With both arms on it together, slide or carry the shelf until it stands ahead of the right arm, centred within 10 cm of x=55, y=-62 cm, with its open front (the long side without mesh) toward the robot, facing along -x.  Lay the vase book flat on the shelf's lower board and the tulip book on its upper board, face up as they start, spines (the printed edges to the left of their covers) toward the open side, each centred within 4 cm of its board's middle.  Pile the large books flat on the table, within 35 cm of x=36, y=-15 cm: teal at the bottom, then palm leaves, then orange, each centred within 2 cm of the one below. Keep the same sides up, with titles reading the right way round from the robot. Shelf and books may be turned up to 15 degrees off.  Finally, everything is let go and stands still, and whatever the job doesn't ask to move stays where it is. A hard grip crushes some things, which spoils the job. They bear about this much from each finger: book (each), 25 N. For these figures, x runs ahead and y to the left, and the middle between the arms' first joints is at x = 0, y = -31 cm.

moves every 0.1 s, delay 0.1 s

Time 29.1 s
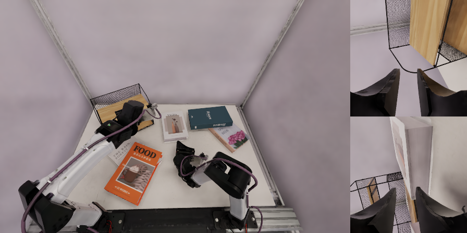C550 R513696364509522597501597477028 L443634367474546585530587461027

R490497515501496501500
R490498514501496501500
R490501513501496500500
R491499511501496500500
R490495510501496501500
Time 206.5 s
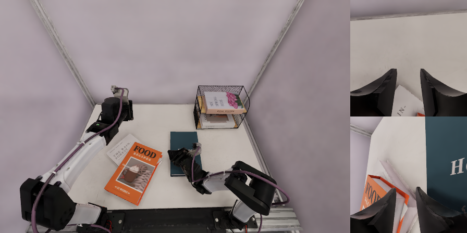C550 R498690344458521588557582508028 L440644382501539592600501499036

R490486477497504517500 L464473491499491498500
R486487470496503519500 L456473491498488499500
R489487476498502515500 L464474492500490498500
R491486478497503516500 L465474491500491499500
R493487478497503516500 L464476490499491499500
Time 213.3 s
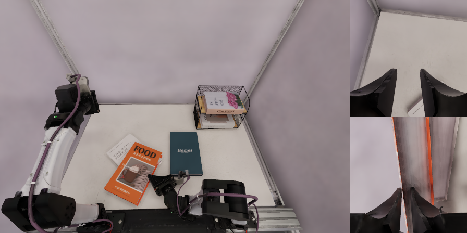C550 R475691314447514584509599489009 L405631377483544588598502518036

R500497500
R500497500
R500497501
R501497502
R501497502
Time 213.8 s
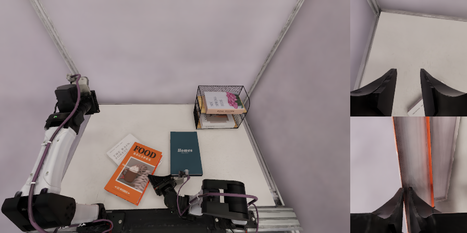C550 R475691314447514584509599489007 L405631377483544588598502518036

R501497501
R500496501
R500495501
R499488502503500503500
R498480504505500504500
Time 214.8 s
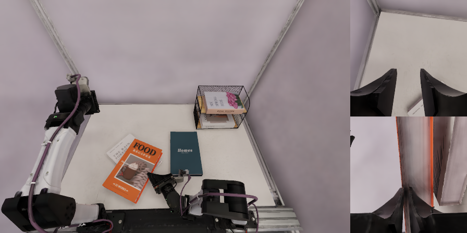C550 R474683315447504585505600499007 L405631377483544588598502518036

R502482499503500504500
R502485498502499503500
R501487498501499503500
R501488498501499503500
R501488498500498503500
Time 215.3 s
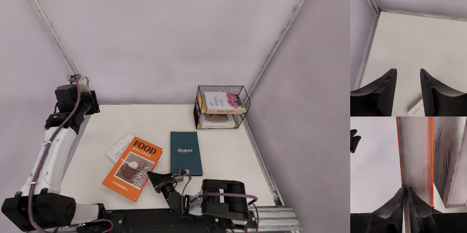C550 R475682315448501585504600501007 L405631377483544588598502518036

R501489498500499503500
R501493498
R501501498
R500507498
R500507498
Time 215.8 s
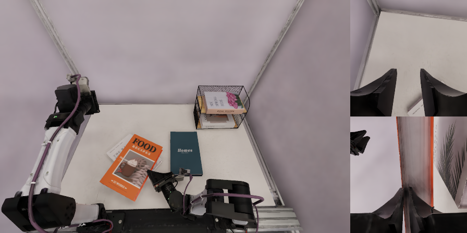C550 R475677315448498585500600502006 L405631377483544588598502518036

R500507498
R500506498
R499505498
R499505499
R499504499
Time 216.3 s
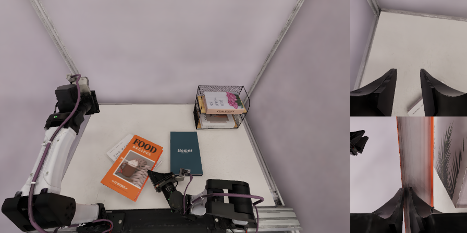C550 R475678315448499585501600501006 L405631377483544588598502518036

R499503499
R499503500
R499503500
R500502500
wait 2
R502499502
R505495503
R514488508
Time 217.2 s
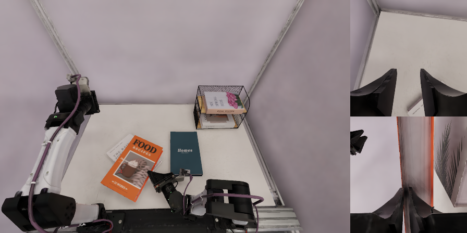C550 R475679315448500585502600501006 L405631377483544588598502518036

R523480513
R534467519501498503500
R540459524502496504500
R540462522502494503500
R535467518501492501500
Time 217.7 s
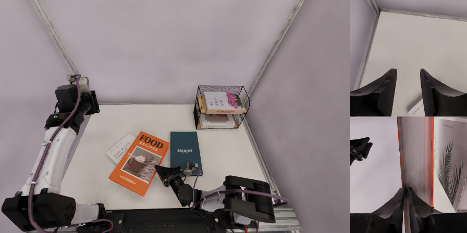C550 R488670323448499585500600501006 L405631377483544588598502518036

R519480508501491499500
R516486506500490498500
R518489507500490497500
R525486510500491497500
R530477512501492499500
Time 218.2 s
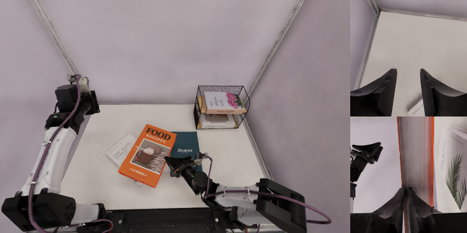C550 R498664329442500581501600500006 L405631377483544588598502518036

R528475510502491500500
R525480508501490498500
R525483509500489497500
R525480509501489498500
R526472510502488499500
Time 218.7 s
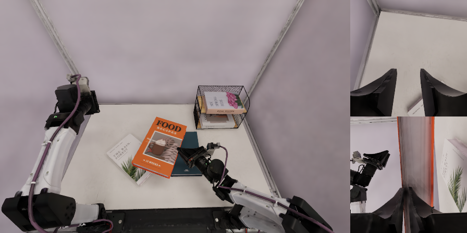C550 R512658336439503579501600498006 L405631377483544588598502518036

R526463511504487501500
R516462506506488501500
R517461505506488501500
R519462504506488501500
R520462505507489501500
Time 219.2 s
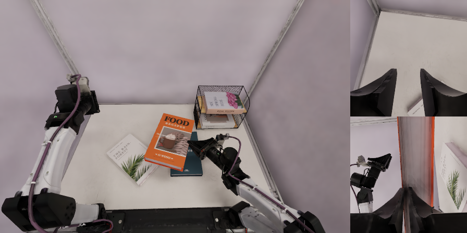C550 R522653342432505573501600494006 L405631377483544588598502518036

R526459510508490501500
R524461509507488500500
R520466507506488499500
R524466509506489499500
R525466508506489499500
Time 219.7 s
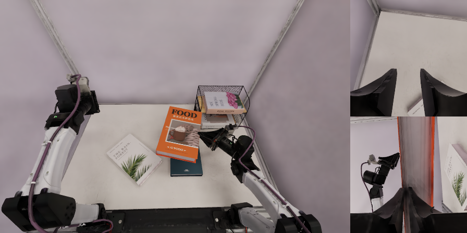C550 R534644349429502571499600496006 L405631377483544588598502518036

R522469507505489499500
R526469509505490499500
R523470507505490498500
R523472507505490498500
R517476503505493498500
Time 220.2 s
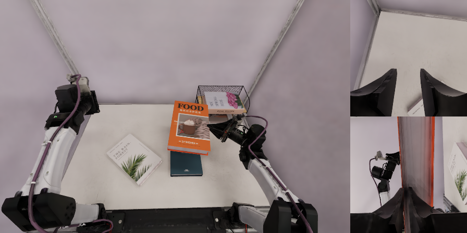C550 R544636355423501564498600497006 L405631377483544588598502518036

R514480502504494498500
R511482501504496498500
R512482504504497498500
R513483504504499498500
R512485504504499498500
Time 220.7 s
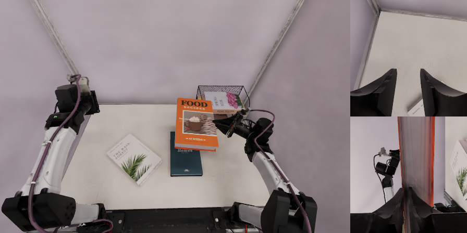C550 R548633357420500561498600497006 L405631377483544588598502518036

R510485503504499498500
R510486503504499498500
R510485504504500498500
R511485504504500498500
R508487503504500498500
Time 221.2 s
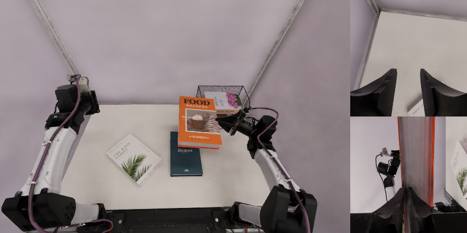C550 R551631358420500560498600498006 L405631377483544588598502518036

R506488502504500498500
R504490500503500498500
R504490500504500498500
R504490501504500498500
R504489501504500498500
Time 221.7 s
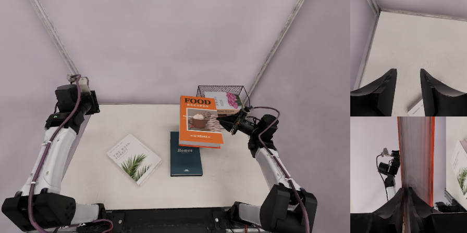C550 R552630359420500560498600497006 L405631377483544588598502518036

R503490501504501498500
R502494500
hold
hold
hold
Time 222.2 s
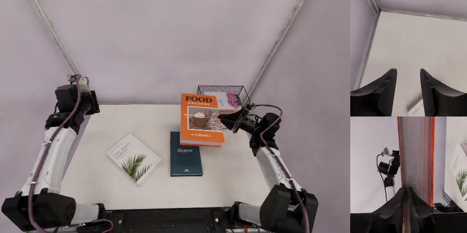C550 R553628359420499560500600501007 L405631377483544588598502518036

hold
hold
L500500500500500501492
L500500500500501503492
L503502497499502508494
L504504495499504513500
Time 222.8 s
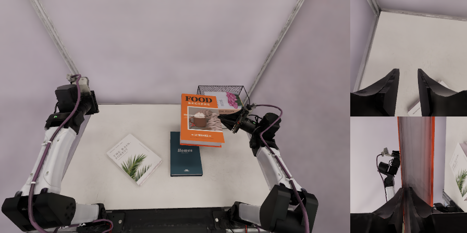C550 R553628359420499560500600501007 L405632377483544588598503518029

L512508487499505519500
L519508480500507524500
L523504472502506525500
L523499469504505524500
L517495473506503521500
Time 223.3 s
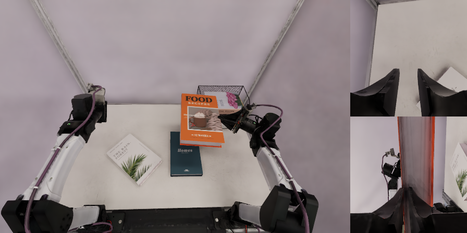C550 R553628359420499560500600501007 L415642370483547587596526505029

L516499474505501519500
L516504474504500518500
L519507472503500517500
L520509470503500516500
L518508470504499516500
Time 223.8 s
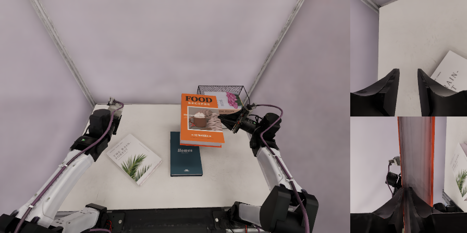C550 R553628359420499560500600501007 L427648361481544588589546496029

L517508471504499515500
L517509471504498514500
L517509471504498514500
L517510471504498513500
L516512471504497513500
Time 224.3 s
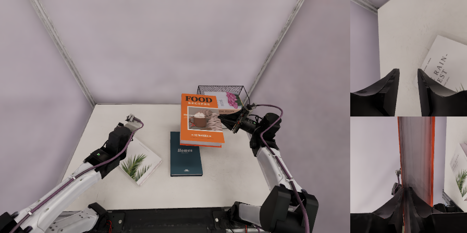C550 R553628359420499560500600501007 L440656350480540589579561490029

L515512471503497513500
L515513471503496513500
L516515471503496513500
L516521471502496513500
L514524470501496514500
